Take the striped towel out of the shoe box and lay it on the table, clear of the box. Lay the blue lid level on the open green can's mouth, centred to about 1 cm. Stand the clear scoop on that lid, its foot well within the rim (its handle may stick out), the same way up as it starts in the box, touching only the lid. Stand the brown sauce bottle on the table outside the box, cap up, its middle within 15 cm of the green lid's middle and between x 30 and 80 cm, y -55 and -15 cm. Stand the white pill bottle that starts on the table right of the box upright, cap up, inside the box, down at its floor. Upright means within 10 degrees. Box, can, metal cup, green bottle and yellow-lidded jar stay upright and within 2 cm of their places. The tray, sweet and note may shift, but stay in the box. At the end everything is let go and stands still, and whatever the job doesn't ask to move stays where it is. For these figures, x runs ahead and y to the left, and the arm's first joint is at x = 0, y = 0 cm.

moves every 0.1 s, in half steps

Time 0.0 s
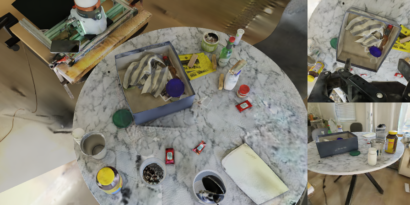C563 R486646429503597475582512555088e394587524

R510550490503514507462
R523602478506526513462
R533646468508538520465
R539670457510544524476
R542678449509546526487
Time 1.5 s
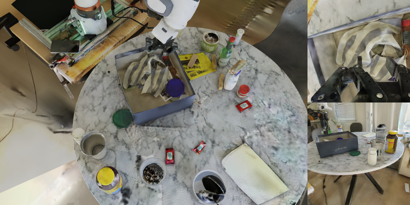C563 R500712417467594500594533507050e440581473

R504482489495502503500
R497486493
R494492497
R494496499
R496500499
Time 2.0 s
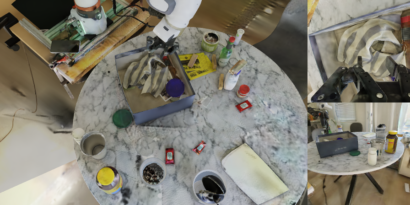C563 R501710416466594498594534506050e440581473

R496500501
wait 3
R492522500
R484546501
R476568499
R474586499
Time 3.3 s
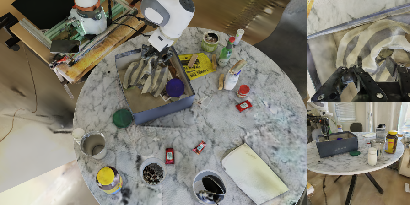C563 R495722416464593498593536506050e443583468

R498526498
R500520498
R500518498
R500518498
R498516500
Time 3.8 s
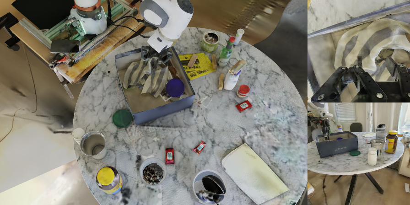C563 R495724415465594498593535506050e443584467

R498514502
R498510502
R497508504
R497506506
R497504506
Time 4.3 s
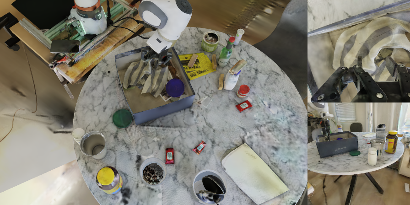C563 R495725415466594498594534506050e443584467

R497504506
R497504506
R497504506
R497504506
R497504504
R497504504
R497502504
R497502504
R497502504
R497502504
R497502504500500500460
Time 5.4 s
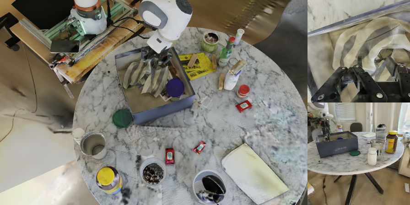C563 R495725415466594498594534506049e443584467

R497502504500500500460
R497502504500500500460
R496502501500500500463
R498502502500500500474
R499502504502500500482
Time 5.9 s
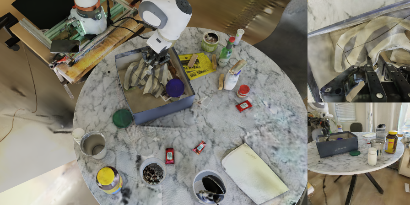C563 R494725415466594497594534505018e443584467

R501502504502500500482
R501502504502500500482
R501502504
R501502504
R501502504
R501502504
R501480504
R501458504
R501404504
R501352504
R504306503
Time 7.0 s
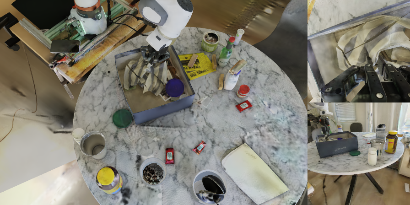C563 R493718415464593499593536504017e441582471

R507278503501496496490
R511268508501494494490
R510272512501494494490
R518280524501496494490
R525288531503498494490
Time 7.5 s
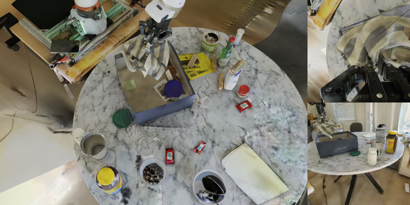C563 R493683414463593497593537502016e431577487

R556318568503504494490
R582346601505512493490
R611394635505518495490
R625430656505524495490
R632456664505528497490
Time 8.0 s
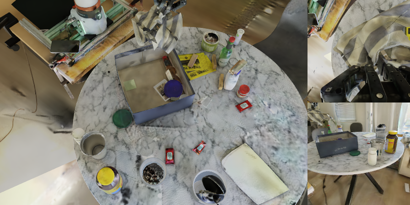C563 R508664433465594500593535493016e430577492

R634470664505530497490
R631486655507530497490
R630500651507530497490
R610536627509524498490
R592570603509520498490
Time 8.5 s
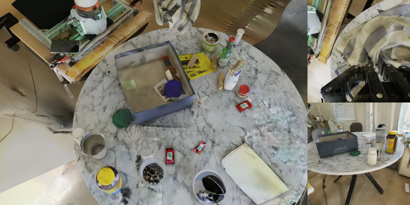C563 R527669460465594505591535477016e439579488

R566602568509514498490
R547622540509508496490
R529632520507504495490
R519634510
R515630507
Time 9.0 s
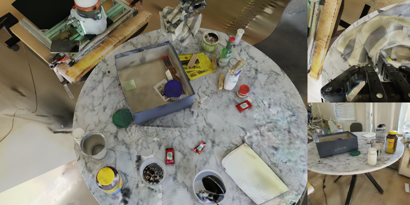C563 R533696466465593510589536473016e449583479

R515628505
R516604503
R518584501
R520562500
R523550498497500493490
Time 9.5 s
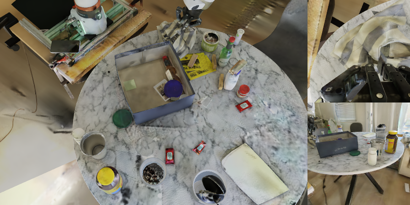C563 R531719467464593510589537474015e457588471

R524526501499500494490
R524510503500500492490
R526498503502500492490
R528490503500500492490
R526488503500500492490
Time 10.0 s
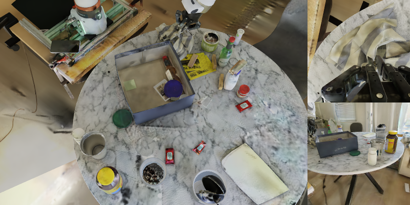C563 R531722466464593509589537473014e459590470

R526488503500500492490
R526488503502500492490
R522488504501500494490
R516490503
R508490502
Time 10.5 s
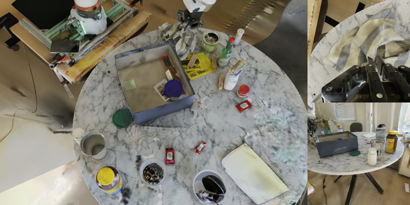C563 R535722467467594509590534474013e459590470

R500492500
R496494497
R494494497
R493496497
R493496497
R493496497
R493496497
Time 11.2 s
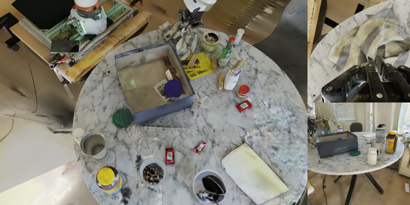C563 R535722467468594510590534473013e459590470

R493496497
R494496499
R496496499
R498496502
hold
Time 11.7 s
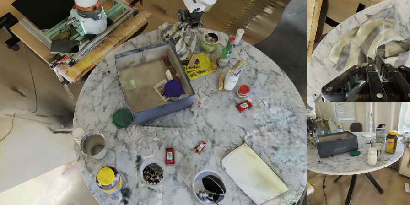C563 R534721467467594510590535473013e459590470

hold
hold
hold
R500500502500500500527
R500500502500500500527
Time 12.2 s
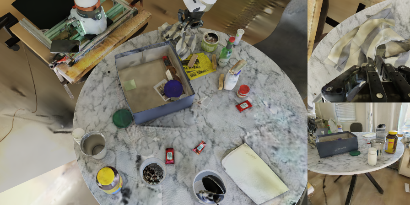C563 R534721467467594510590534474018e459590470

R500500502500500500527
R500500502500500500517
R502454500500500500506
R502408498
R501368482501496494540
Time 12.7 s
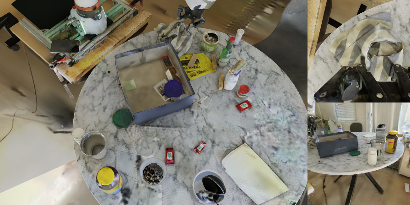C563 R535715467466594511590535474042e456588472

R499346465500490488540
R484376436502478478540
R472412413505470473535
R454462381509458461525
R442498355513450454516
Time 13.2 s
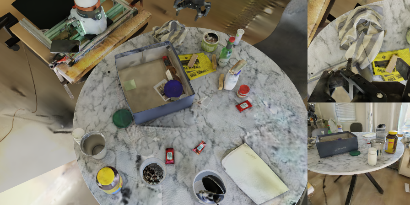C563 R533694454480597511597521492086e443581481

R436518337513444445506
R447522374506458458500
R450520378506456456500
R468514421502466468500
R467512404505460462500
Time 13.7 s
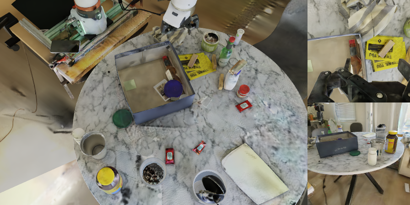C563 R525696431503598518597494521088e435578482

R471512419502468470500
R463512393505462462500
R470514413502470470500
R465518387505462462500
R477522410503470472500
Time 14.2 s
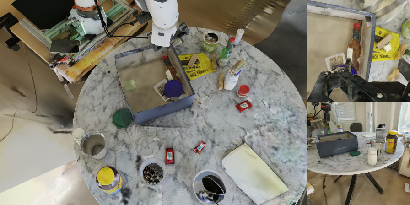C563 R518695415519595524586472542088e434579478

R470524378507460463500
R475534373509458463500
R475542367511456461500
R487580377512464470500
R502616396510472478500
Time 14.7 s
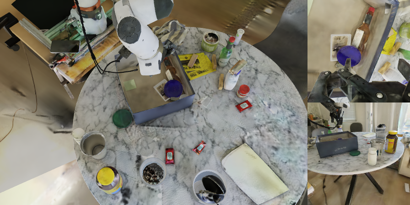C563 R512698398533588534566453559088e435582466

R520644426509484487500
R532658449505492495500
R538644473
R539624489
R532582494
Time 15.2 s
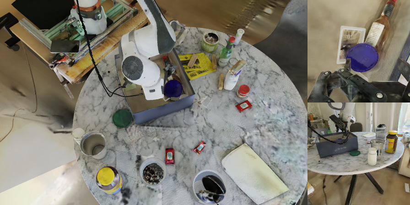C563 R515720391535584540558446561088e442593448

R520550492
R511526484
R504518480
R501518482
R499520485
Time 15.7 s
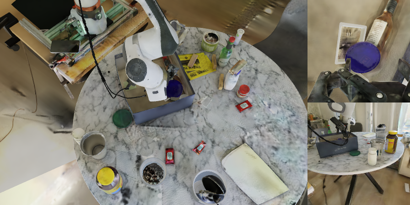C563 R518724391535585540558447562088e443595446

R498520489
R500518492
R499512496
R501506496
hold
